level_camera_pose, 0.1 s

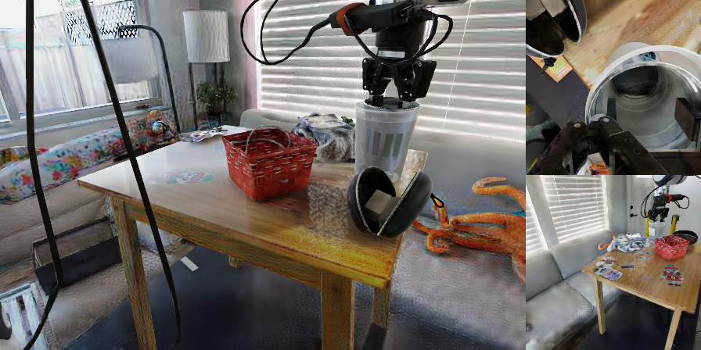R 227 125 566, 1 100 1, -41 -1 91, 59. Camera 248, -1 39 92, 100 2 0
R557531391501600501459499591059

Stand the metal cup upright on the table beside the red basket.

R556523391500600500459500591059
